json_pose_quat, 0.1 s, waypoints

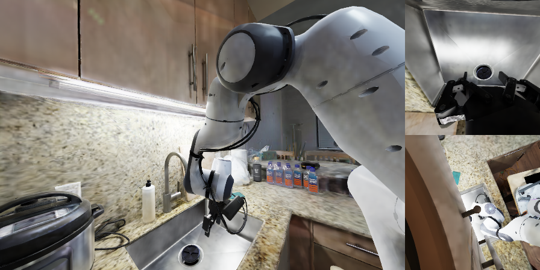R 505 -127 152, 20 3 -98, -13 99 0, 88. Camera 111 324 587, 70 -71 1, -71 -70 -2
{"arm": {"position": [0.505, -0.127, 0.152], "rotation": [0.101, -0.065, 0.993, 0.008], "gripper": 0.088}}

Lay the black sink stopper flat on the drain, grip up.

{"arm": {"position": [0.481, -0.124, 0.192], "rotation": [0.098, -0.058, 0.993, 0.021]}}
